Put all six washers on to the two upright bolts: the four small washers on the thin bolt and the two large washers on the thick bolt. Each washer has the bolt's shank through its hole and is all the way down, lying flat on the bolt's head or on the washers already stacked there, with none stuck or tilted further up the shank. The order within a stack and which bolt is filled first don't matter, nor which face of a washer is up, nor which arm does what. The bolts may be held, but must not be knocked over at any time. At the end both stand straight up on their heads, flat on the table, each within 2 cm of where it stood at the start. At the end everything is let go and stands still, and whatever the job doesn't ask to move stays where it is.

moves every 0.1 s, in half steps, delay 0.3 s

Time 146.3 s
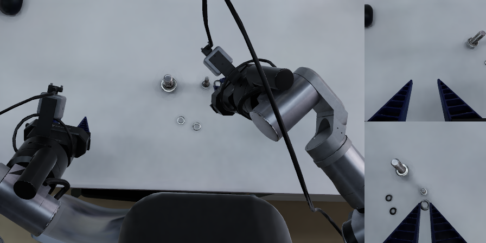C579 R519765322460584537569500572018e584707245 L444755303514575565598500479048e398705205

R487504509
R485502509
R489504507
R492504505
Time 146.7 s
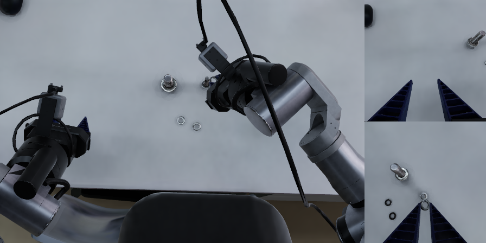C579 R516765324461584537569500572018e581707248 L444755303514575565598500479048e398705205

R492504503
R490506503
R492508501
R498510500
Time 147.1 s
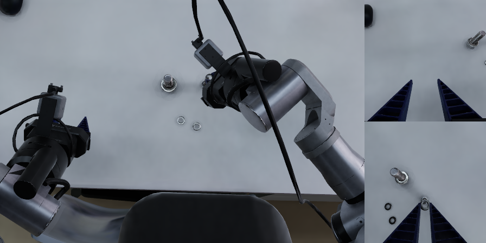C579 R515766326461584538569500572018e579707249 L444755303514575565598500479048e398705205

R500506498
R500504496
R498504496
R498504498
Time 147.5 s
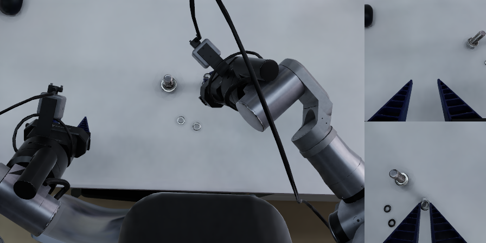C579 R514767326460584538569500572018e578708250 L444755303514575565598500479048e398705205

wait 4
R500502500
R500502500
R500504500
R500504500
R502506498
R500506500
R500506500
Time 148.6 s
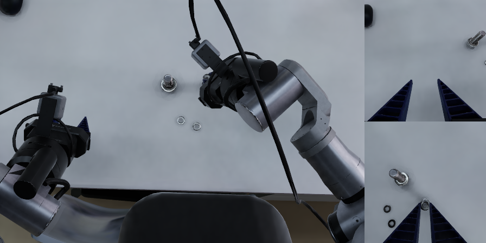C579 R513768326460584538569500572018e578708249 L444755303514575565598500479048e398705205

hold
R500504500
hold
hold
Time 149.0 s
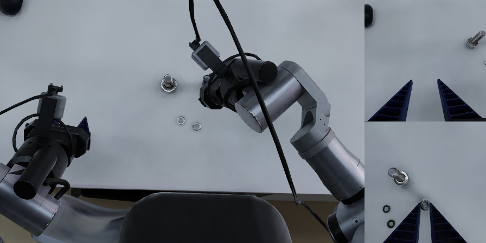C579 R514769326461584537569500572018e578708249 L444755303514575565598500479048e398705205

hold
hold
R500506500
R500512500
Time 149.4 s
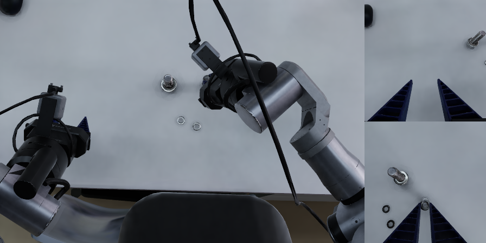C579 R513769326461584537569500572018e578708249 L444755303514575565598500479048e398705205

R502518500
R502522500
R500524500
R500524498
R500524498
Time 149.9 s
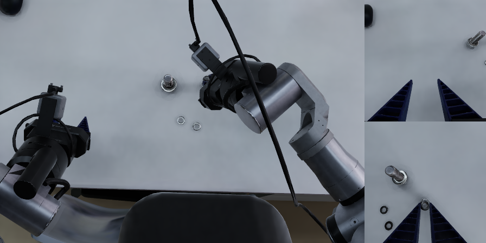C579 R514772326460584538569500572018e577709249 L444755303514575565598500479048e398705205

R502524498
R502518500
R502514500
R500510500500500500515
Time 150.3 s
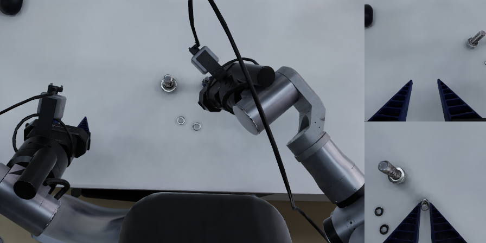C579 R513776326460584538569500572018e576710248 L444755303514575565598500479048e398705205

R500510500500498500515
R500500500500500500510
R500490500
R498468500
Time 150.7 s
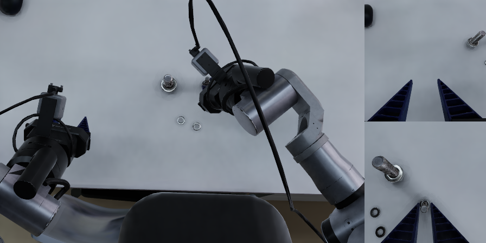C579 R514779326460584538569500572022e576710247 L444755303514575565598500479048e398705205

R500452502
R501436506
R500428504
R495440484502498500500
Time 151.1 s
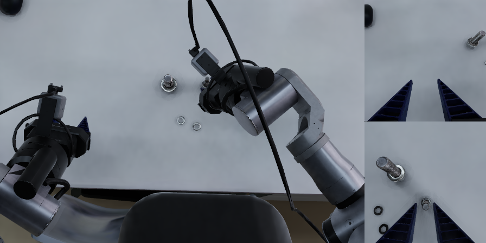C579 R514778325461584537569501572032e576710247 L444755303514575565598500479048e398705205

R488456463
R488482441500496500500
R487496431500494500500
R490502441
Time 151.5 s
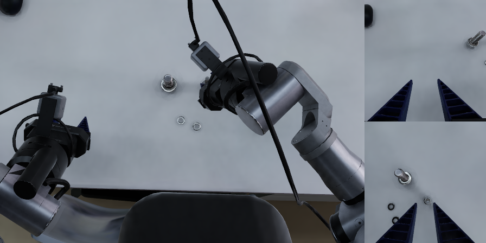C579 R513764323461584537569500572032e579708248 L444755303514575565598500479048e398705205

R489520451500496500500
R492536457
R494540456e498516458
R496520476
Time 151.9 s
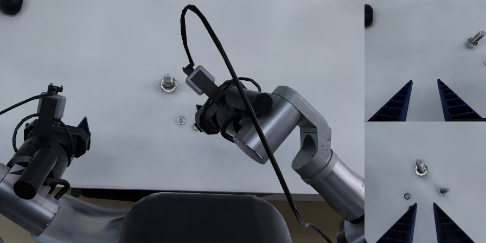C579 R511763312460584536567500574032e582710242 L444755303514575565598500479048e398705205

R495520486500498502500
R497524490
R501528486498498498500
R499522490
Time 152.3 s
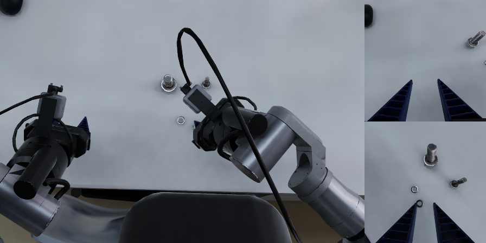C579 R509770305459584536566500575032e581713235 L444755303514575565598500479048e398705205

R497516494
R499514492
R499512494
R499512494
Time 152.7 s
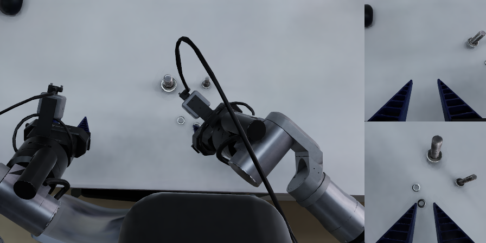C579 R509774303459584535565500576032e581713233 L444755303514575565598500479048e398705205

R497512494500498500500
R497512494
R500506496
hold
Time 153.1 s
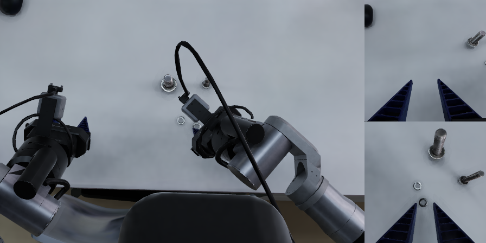C579 R509777302459584535565500576032e581714232 L444755303514575565598500479048e398705205

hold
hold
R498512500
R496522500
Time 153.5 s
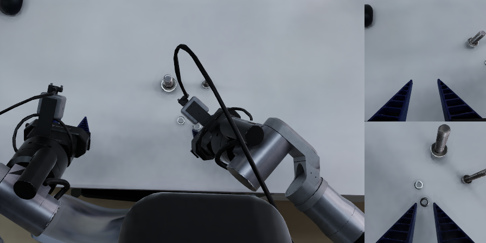C579 R508778301459584535564500576032e581714232 L444755303514575565598500479048e398705205

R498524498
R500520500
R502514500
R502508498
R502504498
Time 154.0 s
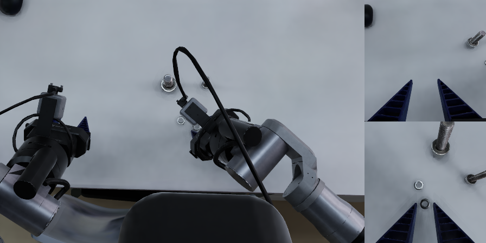C579 R508782301458584535564500577032e580714231 L444755303514575565598500479048e398705205

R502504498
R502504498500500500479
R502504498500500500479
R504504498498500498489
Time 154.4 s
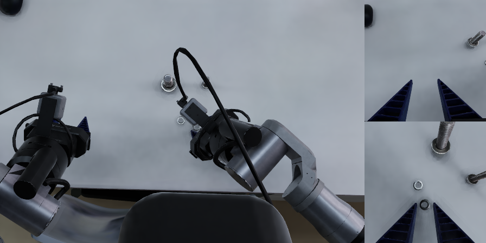C579 R508782301458584535564500577032e580715231 L444755303514575565598500479048e398705205

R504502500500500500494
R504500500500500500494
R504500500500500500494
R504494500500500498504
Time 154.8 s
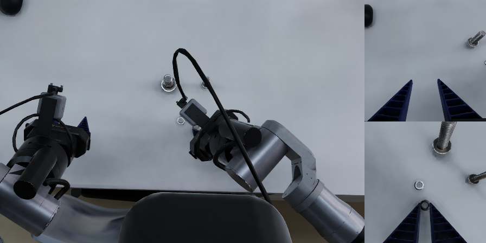C579 R507782301458584535564500577018e580715231 L444755303514575565598500479048e398705205

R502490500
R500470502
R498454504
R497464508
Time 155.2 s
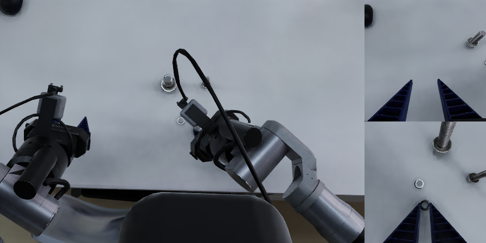C579 R508782300459584535564500577018e580714231 L444755303514575565598500479048e398705205

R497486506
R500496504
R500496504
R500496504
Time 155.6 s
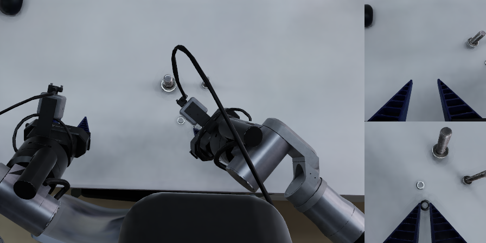C579 R508777300459584535564500577018e581714232 L444755303514575565598500479048e398705205

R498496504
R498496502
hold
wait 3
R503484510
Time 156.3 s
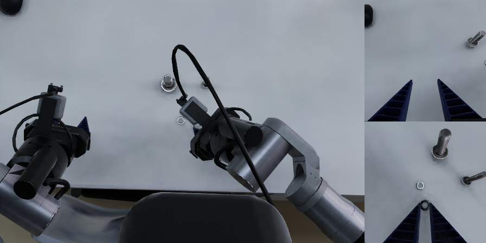C579 R508776301459584535564500577018e581714232 L444755303514575565598500479048e398705205

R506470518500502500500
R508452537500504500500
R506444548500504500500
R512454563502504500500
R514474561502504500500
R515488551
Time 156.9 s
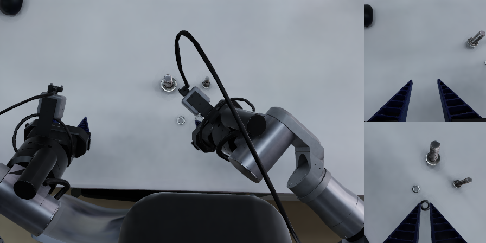C579 R509770306459584535565500576018e581712236 L444755303514575565598500479048e398705205

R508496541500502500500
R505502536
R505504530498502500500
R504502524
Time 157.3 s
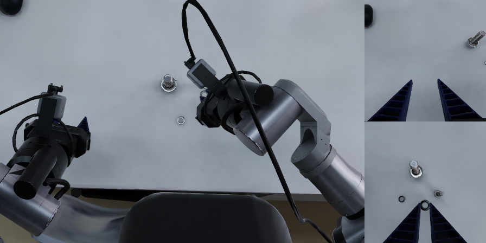C579 R512764317460584537567499574018e580710244 L444755303514575565598500479048e398705205

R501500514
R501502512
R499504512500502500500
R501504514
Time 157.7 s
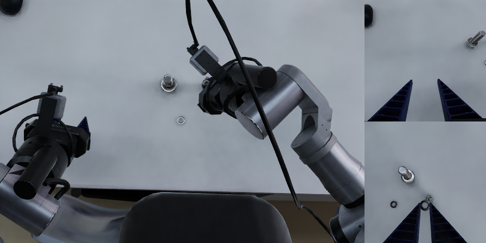C579 R513765322460584537568500573018e579708248 L444755303514575565598500479048e398705205

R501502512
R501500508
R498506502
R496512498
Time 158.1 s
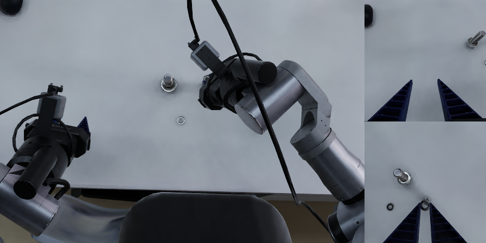C579 R513765325461584537569500572018e578708249 L444755303514575565598500479048e398705205

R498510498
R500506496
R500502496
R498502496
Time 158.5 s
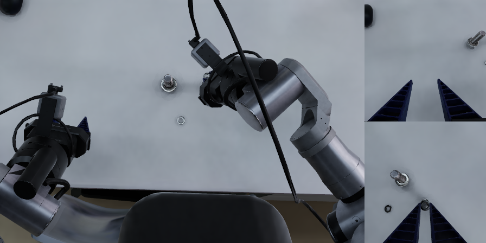C579 R513766326461584538569500572018e578708250 L444755303514575565598500479048e398705205

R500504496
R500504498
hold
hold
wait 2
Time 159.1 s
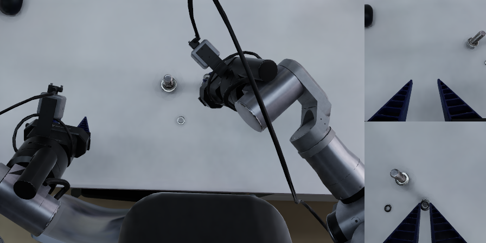C579 R513767326461584537569500572018e578708249 L444755303514575565598500479048e398705205

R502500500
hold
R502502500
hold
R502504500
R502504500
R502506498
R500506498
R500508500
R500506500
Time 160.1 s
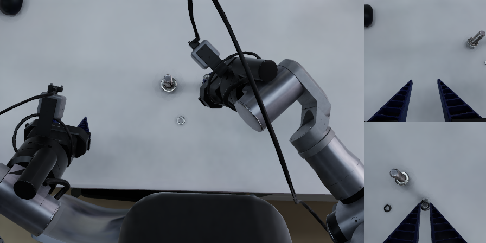C579 R513767326461584537569500573018e578708249 L444755303514575565598500479048e398705205

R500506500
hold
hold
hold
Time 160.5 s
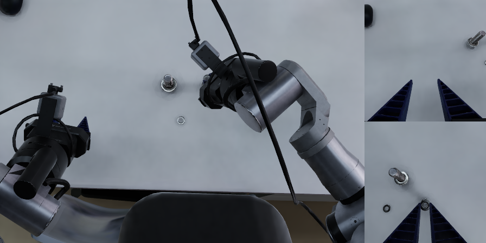C579 R513768326461584537569500573018e577708249 L444755303514575565598500479048e398705205

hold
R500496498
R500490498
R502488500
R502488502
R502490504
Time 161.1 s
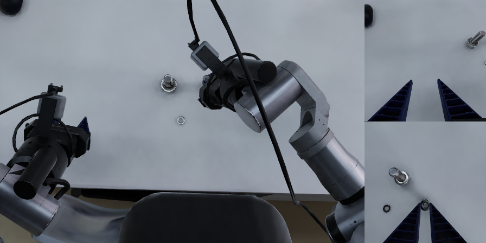C579 R513768325461584537569500573018e577708249 L444755303514575565598500479048e398705205

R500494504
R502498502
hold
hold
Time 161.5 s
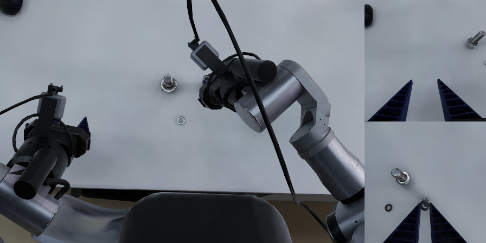C579 R513767325461584537569500573018e578708249 L444755303514575565598500479048e398705205

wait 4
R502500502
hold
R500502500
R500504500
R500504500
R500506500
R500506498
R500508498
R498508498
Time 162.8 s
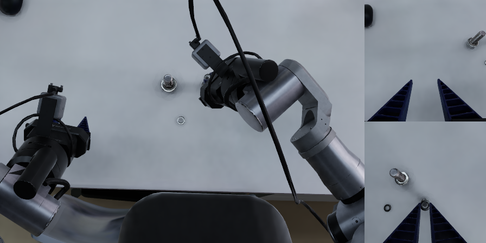C579 R514767326461584537569500572018e578708249 L444755303514575565598500479048e398705205

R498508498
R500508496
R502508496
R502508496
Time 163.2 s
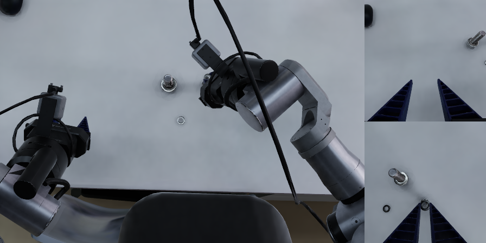C579 R514767326461584538569500572018e578708249 L444755303514575565598500479048e398705205

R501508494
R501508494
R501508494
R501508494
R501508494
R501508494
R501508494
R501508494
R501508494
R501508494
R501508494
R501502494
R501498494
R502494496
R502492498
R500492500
